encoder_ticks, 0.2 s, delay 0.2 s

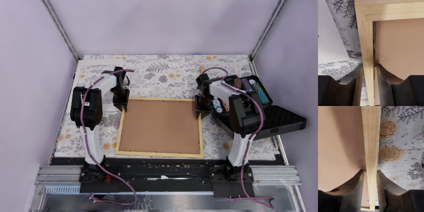R joints 16 110 73 -50 -5 19, 302 -188 24, 3 10 -99, -5 -99 -10, 22. L joints -10 118 85 -55 4 -6, 351 230 24, 3 -8 -100, -7 -99 8, 22. Camera -176 8 954, 50 2 -86, 1 -100 -2
2228,3305,2878,1479,1991,2269,22,1934,3396,3018,1425,2097,1982,22

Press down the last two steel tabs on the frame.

2184,3203,2785,1562,1920,2249,37,1987,3323,2958,1468,2194,2015,26
